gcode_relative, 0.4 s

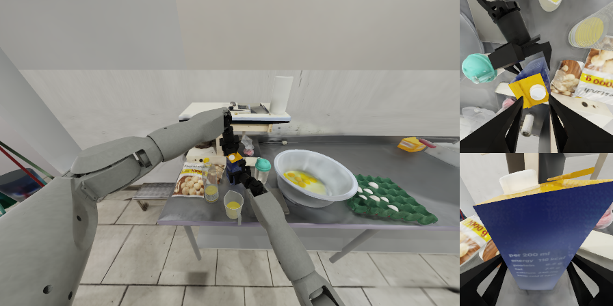R 742 26 102, 87 44 -20, 45 -89 1, 89. L 739 49 231, 6 -16 -99, -9 98 -16, 43. Base. Camera 154 60 644, 82 0 -57, 0 -100 0

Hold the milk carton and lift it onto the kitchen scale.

T1 G91 G1 X9.9 Y1.1 Z-5.3 A0.3 B0.2 C-0.6 S89.4
T2 G91 G1 X-0.1 Y1.1 Z-14.0 A0.7 B-0.5 C-5.1 S42.3
